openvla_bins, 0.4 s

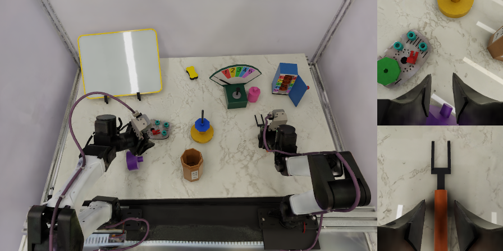R 310 38 1050, -8 -49 87, 99 -10 4, 40. L -143 54 946, 73 -19 66, 56 72 -41, 29. Camera 963, -3 -50 -87

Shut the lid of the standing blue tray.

157 119 101 135 122 120 93 128 128 128 128 128 128 87
